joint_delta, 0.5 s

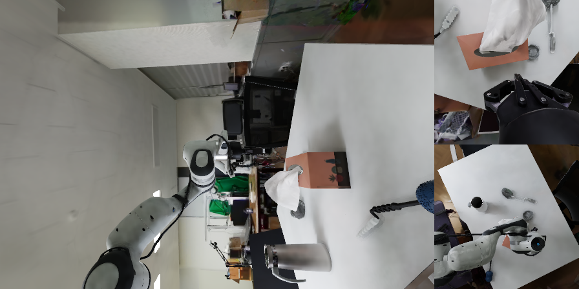R joints -21 39 7 -91 3 132 38, 692 -164 212, 6 8 -100, 82 56 10, 0. Camera 97 -619 368, 82 57 7, 5 6 -100

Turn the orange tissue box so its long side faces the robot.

R464703549739558409367499
